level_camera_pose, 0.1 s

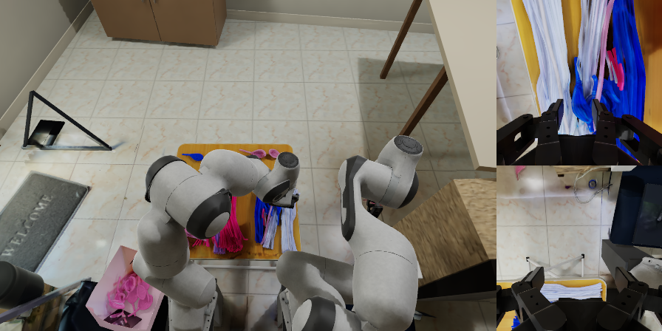R 378 940 440, -2 100 -1, -4 -1 -100, 85. L 116 1151 539, -1 100 0, -99 -1 16, 36. Camera 1247, -1 85 53, 100 1 0
R595735360498600499496499400085 L529788385499600500401499516036

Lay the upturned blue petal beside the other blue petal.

L528787382500600500401500516036
